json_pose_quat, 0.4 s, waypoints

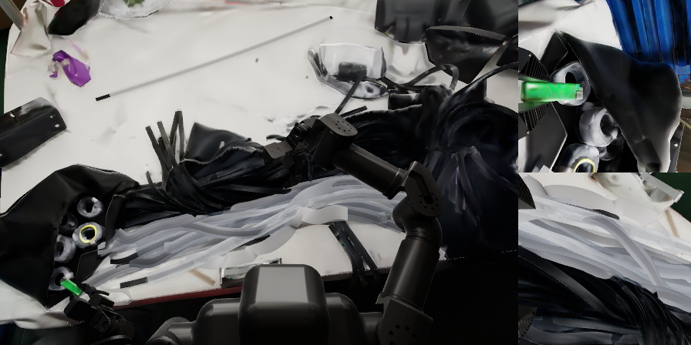R 476 -32 217, -23 36 -91, 85 53 0, 94. L 155 607 90, 49 75 -45, 84 -54 0, 23. Camera 43 50 1207, 42 -3 -91, -4 -100 1
{"right": {"position": [0.476, -0.032, 0.217], "rotation": [0.190, -0.473, -0.854, -0.103], "gripper": 0.094}, "left": {"position": [0.155, 0.607, 0.090], "rotation": [0.248, -0.749, -0.407, -0.460], "gripper": 0.023}}

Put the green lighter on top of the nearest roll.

{"right": {"position": [0.477, -0.032, 0.217], "rotation": [0.189, -0.475, -0.853, -0.103]}, "left": {"position": [0.151, 0.611, 0.088], "rotation": [0.249, -0.749, -0.408, -0.459], "gripper": 0.012}}
